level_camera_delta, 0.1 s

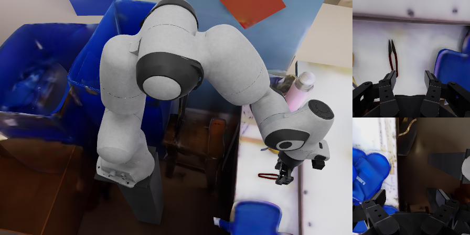R 76 712 -137, -2 100 1, -99 -2 17, 85. L 353 896 329, -4 99 -16, -20 -16 -97, 50. Camera 1009, 0 85 53, 100 0 0

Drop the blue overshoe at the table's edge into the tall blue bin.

L449492475480514506505
